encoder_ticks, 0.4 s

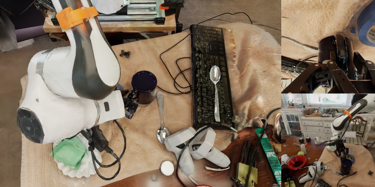R joints -22 40 25 -104 13 107 -145, 495 115 67, -52 47 -71, -67 -74 1, 36. Camera 777 145 641, -45 0 -89, 0 100 1
1794,2501,2331,865,2197,3268,402,36

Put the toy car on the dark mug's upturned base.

1788,2445,2329,859,2201,3261,437,50
